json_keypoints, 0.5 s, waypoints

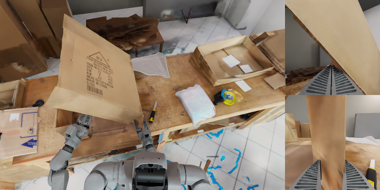R 437 66 102, 92 34 -21, 35 -94 0, 59. L 359 363 408, 95 -31 4, -31 -95 0, 0. Camera -106 42 1309, 55 0 -84, 3 -100 2
{"right": {"points": [327.4, 25.4, 126.3, 423.7, 103.4, 101.6, 451.3, 29.0, 101.5]}, "left": {"points": [244.6, 399.9, 403.3, 355.5, 353.1, 407.5, 361.7, 372.1, 407.6]}}

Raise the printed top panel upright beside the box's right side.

{"right": {"points": [327.2, 25.6, 126.1, 423.5, 103.8, 101.4, 451.2, 28.9, 101.3]}, "left": {"points": [260.5, 340.5, 494.6, 368.8, 289.4, 507.2, 375.8, 308.1, 507.3]}}
